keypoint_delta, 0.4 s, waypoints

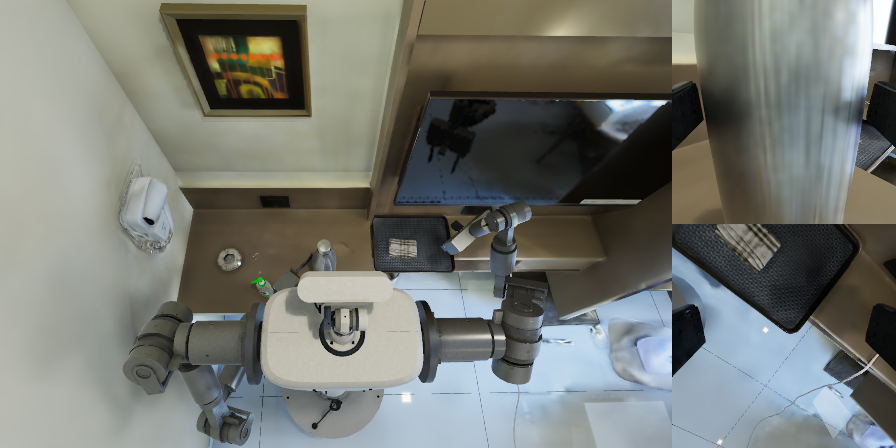R 455 1191 551, -2 96 27, 77 -16 62, 94. L -27 1292 483, 63 -9 77, 77 1 -63, 94. Camera 1461, 2 89 45, 100 -2 0

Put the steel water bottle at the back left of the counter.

R500500500500500500500500500 L516499520500501500500500500
